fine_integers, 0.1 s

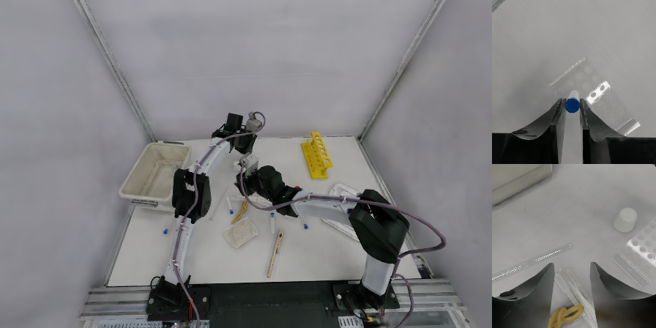R 379 102 143, 68 67 -29, 70 -71 0, 33. L 571 55 121, 55 -53 -65, -69 -72 0, 11. Camera -76 73 802, 63 0 -77, -2 -100 -2
37939,10165,14291,-20510,-8423,-15165,3326,57098,5510,12085,24107,-9706,11142,1109

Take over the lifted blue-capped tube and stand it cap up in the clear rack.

34760,8356,13278,-20448,-8319,-15246,3378,56690,5343,11648,24098,-9696,11128,0
